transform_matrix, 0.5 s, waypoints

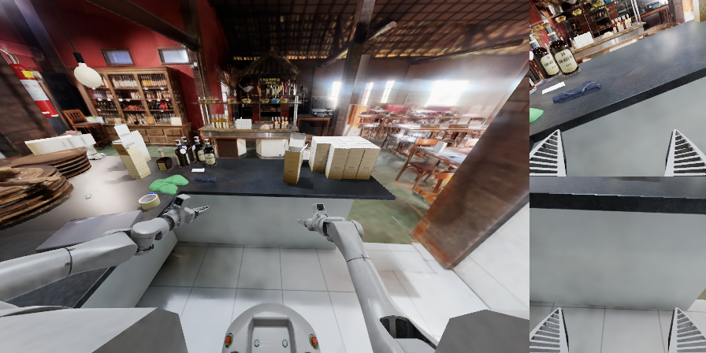R 508 -226 -61, 74 0 -67, 1 -100 1, 119. L 506 391 79, 93 -7 -37, -20 -92 -33, 119. Base. Camera -113 25 599, 87 1 -50, 1 -100 -1
right matrix: 0.674 0.014 0.738 0.508 0.016 -1.000 0.004 -0.226 0.738 0.009 -0.675 -0.061; gripper: 0.119
left matrix: 0.315 -0.198 0.928 0.506 -0.375 -0.924 -0.070 0.391 0.872 -0.326 -0.365 0.079; gripper: 0.119
base: 0.000 0.000 0.000

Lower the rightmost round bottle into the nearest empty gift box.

right matrix: 0.675 0.014 0.738 0.508 0.016 -1.000 0.004 -0.226 0.738 0.009 -0.675 -0.061
left matrix: 0.358 -0.170 0.918 0.520 -0.290 -0.955 -0.064 0.381 0.888 -0.244 -0.391 0.070
